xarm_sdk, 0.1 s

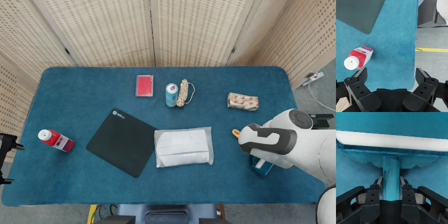R 418 -388 34, 1 -1 -100, -79 62 -1, 26. L 268 459 298, 0 0 -100, -100 -1 0, 85. Camera 209 5 860, 40 1 -92, 3 -100 0
right.set_servo_cartesian([417.6, -387.6, 33.8, -179.2, -0.2, -128.0])
right.set_gripper_position(260)
left.set_servo_cartesian([268.5, 459.4, 298.3, 179.9, -0.1, -89.4])
left.set_gripper_position(848)

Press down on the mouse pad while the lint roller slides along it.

right.set_servo_cartesian([415.6, -387.7, 33.0, -179.2, -0.2, -128.0])
right.set_gripper_position(598)
left.set_servo_cartesian([268.5, 459.4, 298.3, 179.9, 0.0, -89.3])
left.set_gripper_position(849)
